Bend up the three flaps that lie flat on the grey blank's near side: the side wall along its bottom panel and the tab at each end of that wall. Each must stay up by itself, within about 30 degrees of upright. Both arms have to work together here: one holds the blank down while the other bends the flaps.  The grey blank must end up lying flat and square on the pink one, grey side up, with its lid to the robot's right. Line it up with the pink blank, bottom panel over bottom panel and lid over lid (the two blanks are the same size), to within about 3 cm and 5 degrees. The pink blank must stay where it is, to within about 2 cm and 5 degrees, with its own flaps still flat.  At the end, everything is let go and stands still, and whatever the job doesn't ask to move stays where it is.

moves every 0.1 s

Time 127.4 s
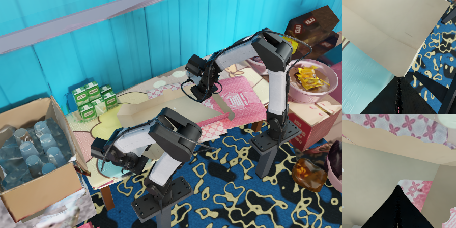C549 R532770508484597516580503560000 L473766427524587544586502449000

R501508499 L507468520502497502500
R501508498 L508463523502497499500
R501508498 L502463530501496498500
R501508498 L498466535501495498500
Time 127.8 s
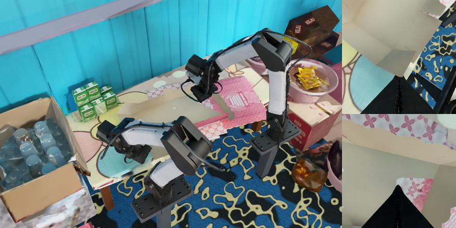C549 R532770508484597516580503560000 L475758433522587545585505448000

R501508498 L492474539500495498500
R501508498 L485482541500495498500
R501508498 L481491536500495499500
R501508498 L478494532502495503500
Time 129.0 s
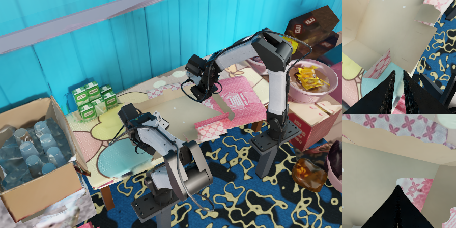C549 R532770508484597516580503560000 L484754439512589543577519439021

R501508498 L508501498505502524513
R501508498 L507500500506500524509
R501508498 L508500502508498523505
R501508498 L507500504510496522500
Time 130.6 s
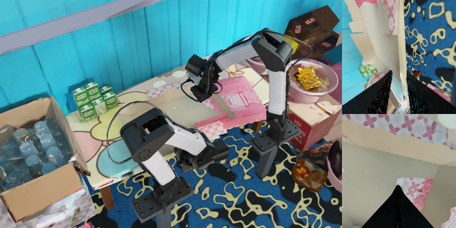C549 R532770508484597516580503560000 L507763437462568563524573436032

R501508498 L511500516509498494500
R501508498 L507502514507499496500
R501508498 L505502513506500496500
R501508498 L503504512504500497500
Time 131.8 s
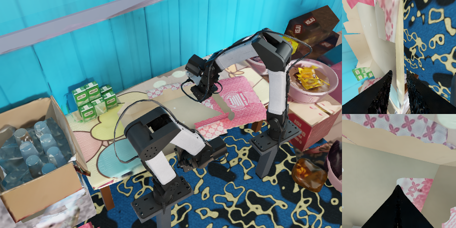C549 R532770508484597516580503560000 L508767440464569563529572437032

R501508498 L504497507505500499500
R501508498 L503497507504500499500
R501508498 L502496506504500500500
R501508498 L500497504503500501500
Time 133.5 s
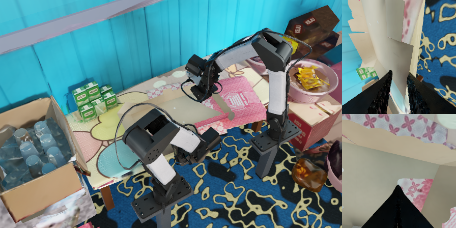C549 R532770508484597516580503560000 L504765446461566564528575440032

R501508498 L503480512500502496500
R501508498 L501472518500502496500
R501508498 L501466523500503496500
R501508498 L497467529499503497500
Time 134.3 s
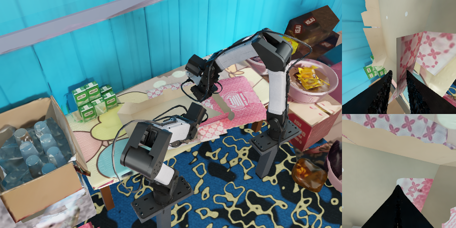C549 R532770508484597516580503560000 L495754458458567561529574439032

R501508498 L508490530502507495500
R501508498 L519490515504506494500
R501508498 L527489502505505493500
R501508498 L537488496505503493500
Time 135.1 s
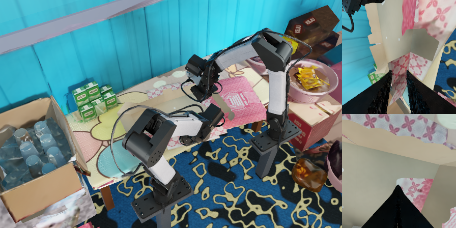C549 R532770508484597516580503560000 L512752457465567565524574437032

R501508498 L532507490502493496500
R501508498 L530511490502493496500
R501508498 L528510492503493495500
R501508498 L524505495504494495500
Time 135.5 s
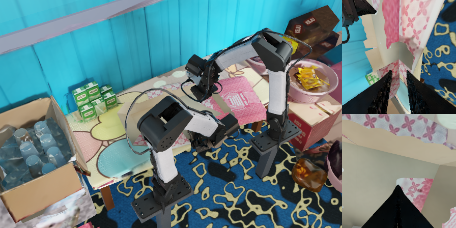C549 R532770508484597516580503560000 L521758454463567564525573437032

R501508498 L516506499504495495500
R501508498 L508508500503496496500
R501508498 L505510501502497496500
R501508498 L506511501502498496500
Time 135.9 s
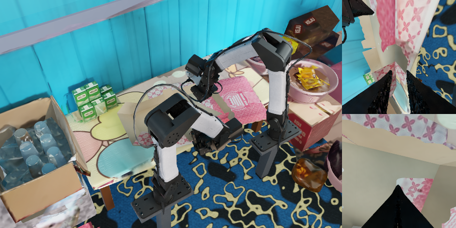C549 R532770508484597516580503560000 L522760453462567564527574438032

R501508498 L505511500502498496500
R501508498 L504512499502498497500
R501508498 L504511499502498497500
R501508498 L504511499502499497500
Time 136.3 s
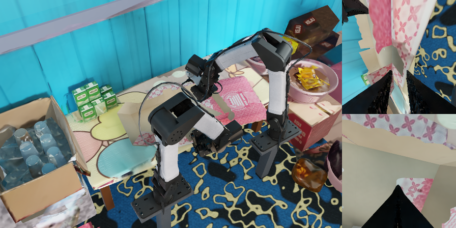C549 R532770508484597516580503560000 L522763453462567564528574439032

R501508498 L505509499501499497500
R501508498 L505507499501499497500
R501508498 L505504499
R501508498 L504503499
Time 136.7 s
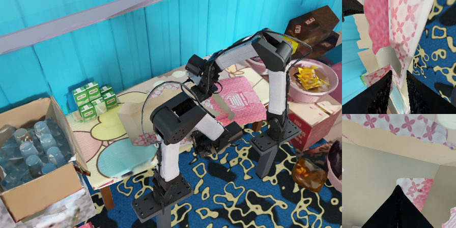C549 R532770508484597516580503560000 L523765454462567564529574439032

R501508498 L504503499
R501508498 L504503498
R501508498 L503502498
R501508498 L501502498
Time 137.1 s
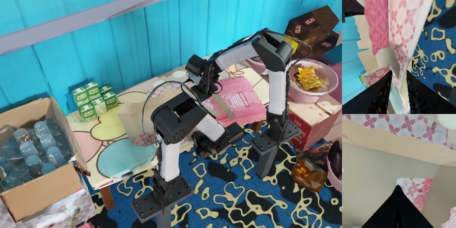C549 R532770508484597516580503560000 L524765453463567564530574440032

R501508498
R501508498
R501508498
R501508498
R501508498
R501508498
R501508498 L498501504
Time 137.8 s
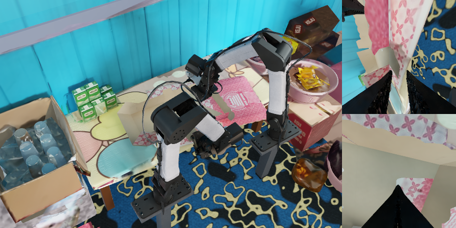C549 R532770508484597516580503560000 L523765453463567564531574441032

R501508498 L497500508
R501508498 L495500512
R501508498 L493500515
R501508498 L494497513
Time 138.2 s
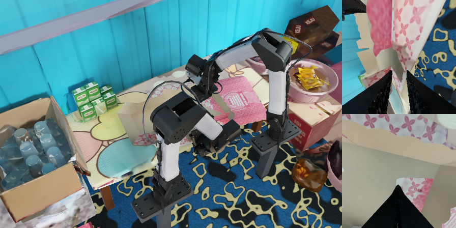C549 R532770508484597516580503560000 L522765456462567564531575441032

R501508498 L496494510
R501508498 L496483513
R501508498 L494472518
R501508498 L493466528
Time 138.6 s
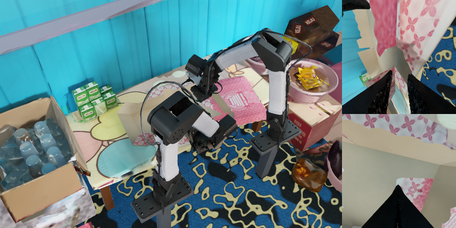C549 R532770508484597516580503560000 L519763459461567563531574440032

R501508498 L495463537501502498500
R501508498 L494471541501503499500
R502508498 L494478541500504499500
R501508498 L501474524498505497500
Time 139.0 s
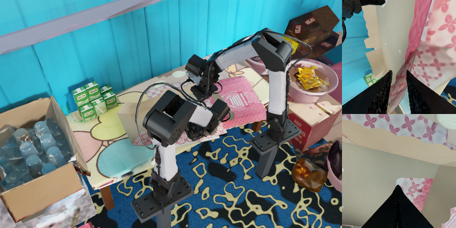C549 R532770508484597517580503560000 L514758468459568561531573440032

R502508498 L510467510497505495500
R502493498 L512468500493505492500
R502478498 L506471494489504491500
R502469498 L502478491487503491500
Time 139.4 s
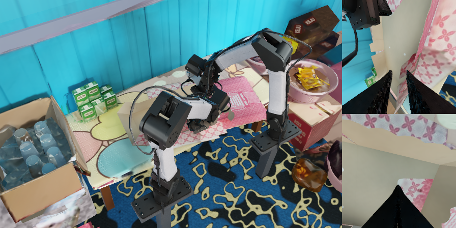C549 R532770508485598516580503560000 L517752469466573559534568435032

R502454498 L499482489484503491500
R501441500 L498482488483503491500
R500439501501500504500 L499482490485503491500
R513442500503500504500 L499482490486504490500
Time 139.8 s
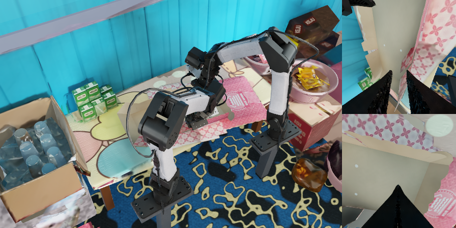C549 R532761508486598515580502560000 L516750467470582548538557427032

R526449498504501504500 L498483489485504490500
R533454496504501503500 L498483490486504490500
R539458497505502503500 L497484491486505489506
R544463496504501501500 L495487490486505489506
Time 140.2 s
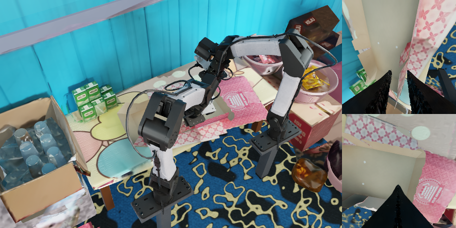C549 R540747507481596520582504558000 L514749465477591535542541419036

R545466495504500501500 L493489490485505489500
R546465495505500501500 L493490491485505489507
R545465495506499501500 L493492492484506489507
R545467494505499501500 L493496491484506489500
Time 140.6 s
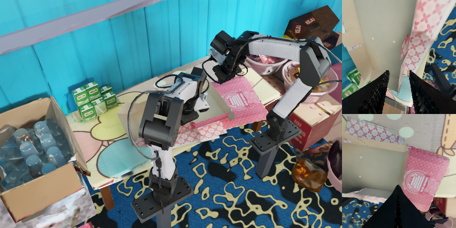C549 R551740506479595524583504555000 L510747464483595524545530416044

R545468494505499501500 L493500491483506489506
R546469492505498501500 L494501490482507488506
R544470490505498501500 L495499492483507488500
R543470488504497501500 L498504493488506490500
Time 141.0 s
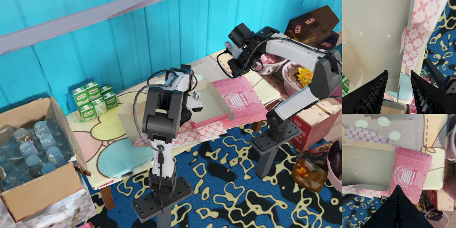C549 R565730507479593531585502552000 L505751462491599508546511412049

R541470487504497501500 L500509494492506492500
R538471488503496502500 L502513494495505494500
R525474489503495503500 L502512495496504495500
R519472490504494504500 L502513497497503495500
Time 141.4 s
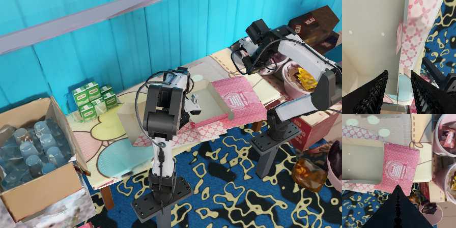C549 R577726505481593533587500549000 L504754461493600503544506410049

R514472491505494505500 L502511500499503495500
R514471492505495505500 L502512501499502495500
R511472492506495505500 L502510501499502495500
R508474492505494505500 L502508501499502495500
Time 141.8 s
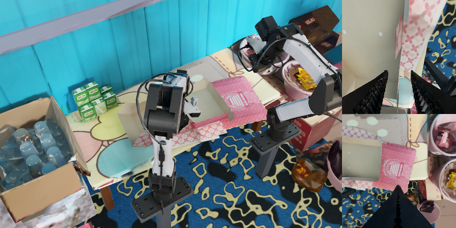C549 R582723505481592534587500549000 L504757461493600503544506410049

R506477492505494505500 L502507501500502495500
R505477492505495505500 L503506500499502495500
R504477492506495505500 L503506500499502495500
R504476493506495505500 L503506500499502495500
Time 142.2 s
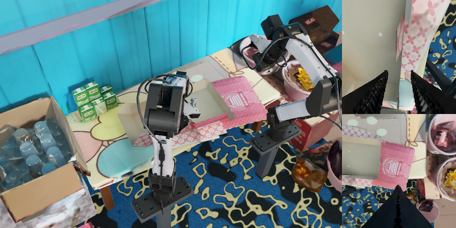C549 R585721504480592534587501549000 L504759462493600504544506410049

R503476494507495505500 L502505499499502495500
R500478494506495504500 L502504499499502495500
R498481494506495504500 L503502499499502495500
R497482494506495504500 L503501499498502495500
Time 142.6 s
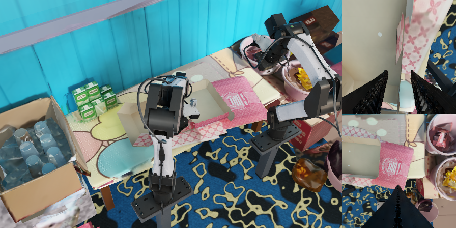C549 R587720504479592534587501550000 L504760462494600504544507410049

R497482494506496504500 L503501499498502496500
R497482494506496505500 L503500499498502496500
R497482495506497505500 L503499499499502496500
R498484496505497504500 L502499499499501497500
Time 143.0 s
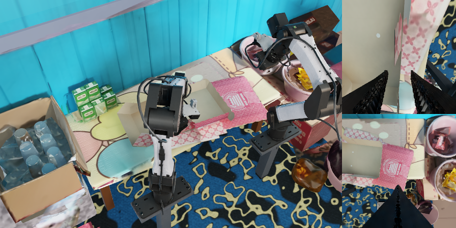C549 R586717503476590537586501552000 L504761461496600503543504410049

R498491497503498502500 L502499500
R499497499 L501498500
R499501500
hold
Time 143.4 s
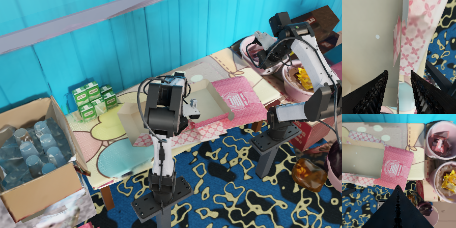C549 R586715503475589538585502553000 L505761461498600503542503409049

hold
hold
hold
hold
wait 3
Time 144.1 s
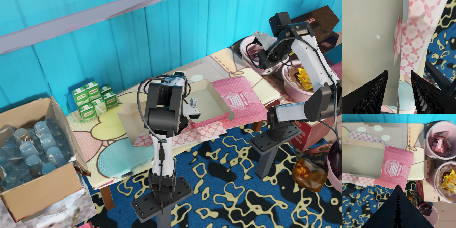C549 R586715503475589538585502553000 L505761461498600503542503409049

hold
hold
L499501500500500500479
L498501500500500500479
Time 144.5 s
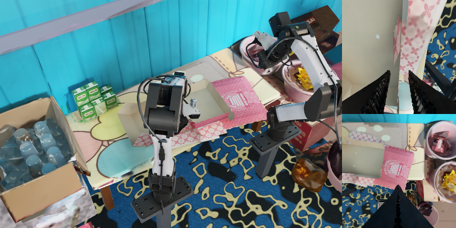C549 R586715503475589538585502553000 L504761461498600502542503409034

L498502500501500500469
L498502500501501500479
L498502500500501500487
L498502500
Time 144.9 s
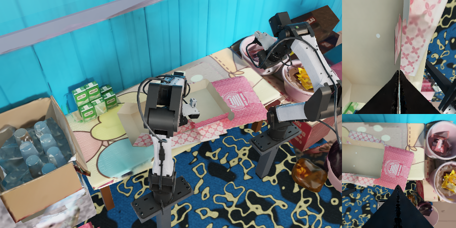C549 R586715503475589538585502553000 L504761461498600502543503410003

L503501502501501500496
L508499504
L521498511501503500500
L532498517501504500500
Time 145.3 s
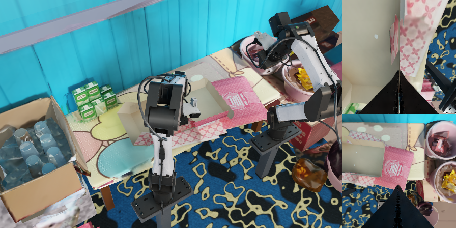C549 R586715503475589538585502553000 L506760463498600502541503409002

L542499521501506500499
L544500520501505500499
L533500514500503500499
L532500513500503500499
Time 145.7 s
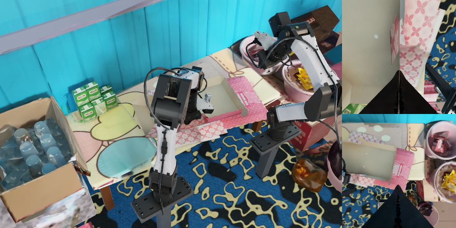C549 R586715503474589538585502553000 L518760470498600502534503406002

L531500512500503500499
L532501512501503500499
L524501507
L519501505500502500499
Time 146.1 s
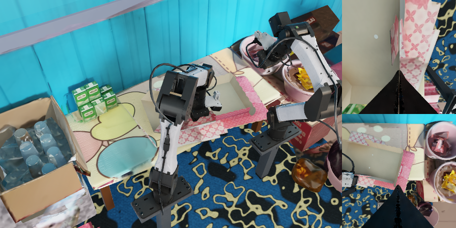C549 R586715503474589538585502553000 L526760474497600502531503405002

L518501506
L520501507501502500499
L519501505
L517501503501502499499
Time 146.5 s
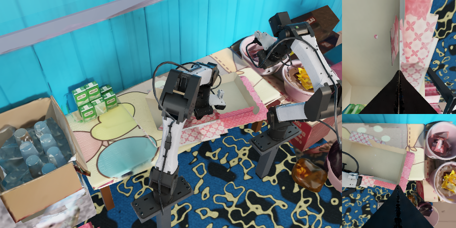C549 R586715503474589538585502553000 L530760476497600503529503404002

L515501503
L514501503
L515501504500502499499
L515501503
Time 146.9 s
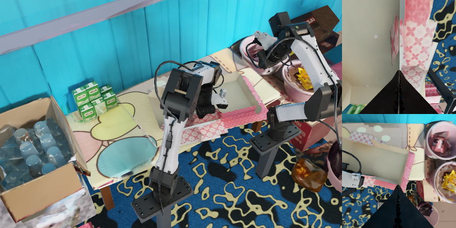C549 R586715503474589538585502553000 L532760477497600503528503404002

L513501502
L510501499
L509502498
L509502498
L508501498
L509502498
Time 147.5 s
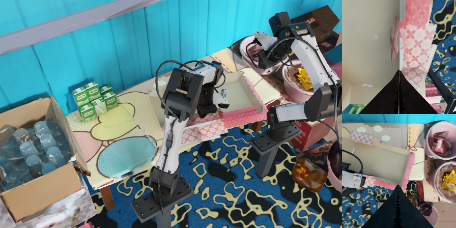C549 R586715503474589538585502553000 L533760478497600503527503404002

L508502499
L505501500
L503501501
L503501500
L503501500
L503501501
L502501501
L502501501
L502501501
L502501501
L502501501
L502501501
L502501500
hold
L501502499500500500514
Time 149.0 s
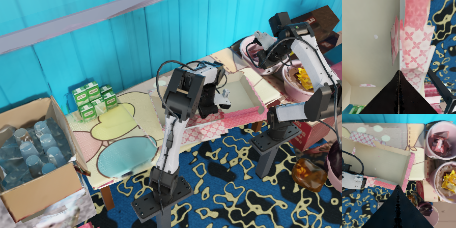C549 R586715503474589538585502553000 L535761477497600502527503404003

L501503499500500500508
L500503499500500501532
L494501499500500503526
L490483500501500504523
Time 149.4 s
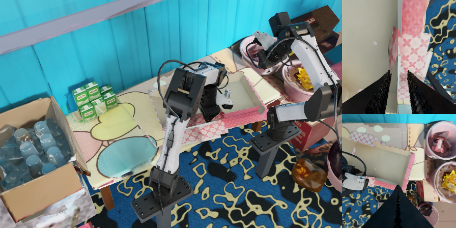C549 R586715503474589538585502553000 L538762477501600502527502404036

L489466500501500504508
L487446500502500504500
L484433496502500505500
L475430489504500507500
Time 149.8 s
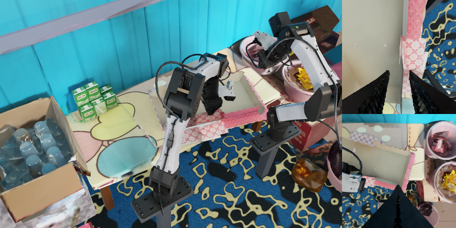C549 R586715503474589538585502553000 L539751480503600504527504404043

L468427483506500508500
L468443483505500508500
L471460487505500508500
L474477491503500509500
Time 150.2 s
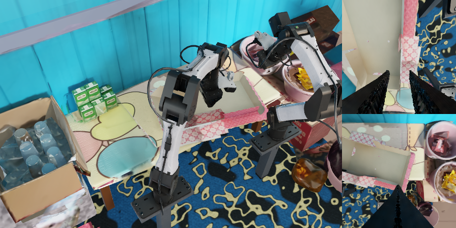C549 R586715503474589538585502553000 L538739478503600507527506404043

L475484493502500509500
L476484494502500508500
L477484495503500508500
L481484497504500507500
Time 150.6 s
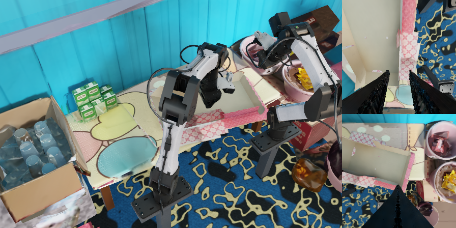C549 R586715503474589538585502553000 L535738476500600507527507404043

L485486499504500505500
L490493500502501503500
L494499502
L497502502
